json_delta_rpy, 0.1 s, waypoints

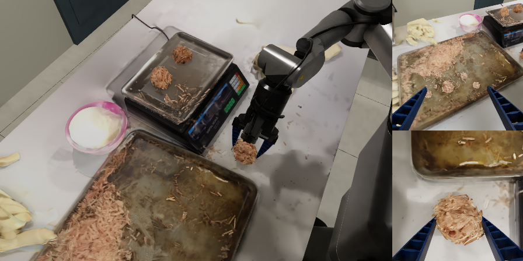R 326 -74 31, 1 43 -90, 100 1 1, 72. L 243 414 269, 75 -31 -58, -37 -93 1, 101. Camera 288 341 770, 24 -46 -86, -87 -48 2

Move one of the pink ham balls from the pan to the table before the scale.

{"right": {"position": {"x": -1.1, "y": 0.1, "z": -13.9}, "rotation": {"roll": -0.1, "pitch": 0.4, "yaw": 0.5}, "grip": 0.69}}
